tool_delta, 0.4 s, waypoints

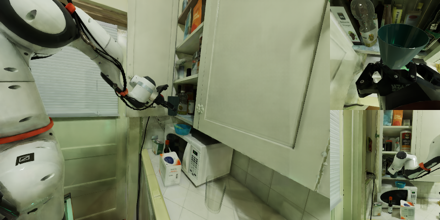R 64 93 763, 77 52 36, 42 0 -91, 75. Camera 515, 1 13 99, 100 -7 0

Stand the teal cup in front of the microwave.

R362513451497500502460
